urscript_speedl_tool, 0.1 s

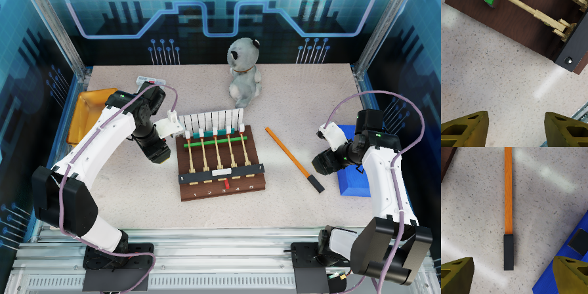R 315 806 425, -23 90 36, 84 0 54, 60. L -185 784 438, 10 99 7, 59 0 -81, 41. Camera 956, 0 87 50, 100 0 0

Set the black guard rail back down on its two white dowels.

speedl(in_tool([0.000, 0.000, 0.000, 0.00, 0.00, 0.00]), a=5) # right
rq_move(91) # right
speedl(in_tool([-0.005, -0.002, 0.005, 0.00, 0.00, 0.00]), a=5) # left
rq_move(140) # left
